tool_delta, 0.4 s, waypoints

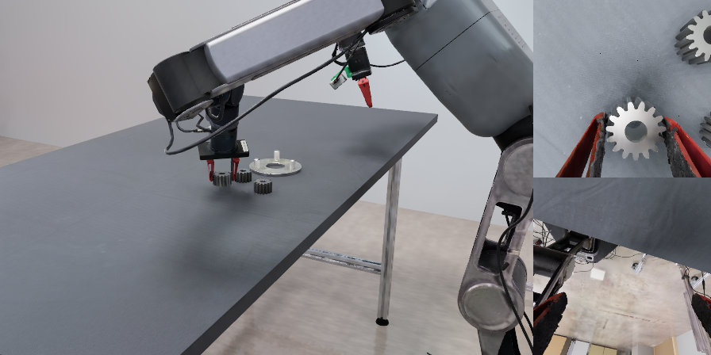R 284 272 1486, 30 94 -17, 20 11 97, 94. L -99 399 1195, -7 94 34, 98 -1 22, 42. Camera 437, 0 32 95, 100 -1 0

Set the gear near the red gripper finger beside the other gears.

L496502519500499500458
